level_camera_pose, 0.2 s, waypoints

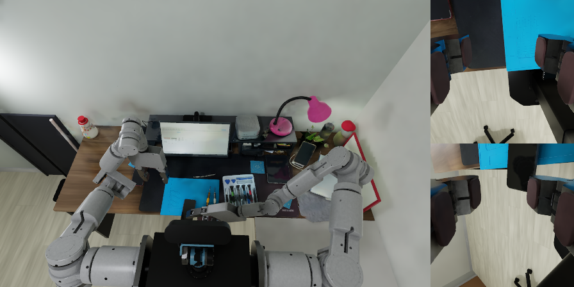R -102 1246 391, -76 64 11, 64 76 -9, 68. L -294 1127 551, 0 100 0, 99 0 -16, 92. Camera 1334, 1 82 57, 100 -1 0
R475811348424564511564576491068 L427782388500600500599500484092

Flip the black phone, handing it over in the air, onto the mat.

R475812347416553513552585491068 L427782388500600500599500484096
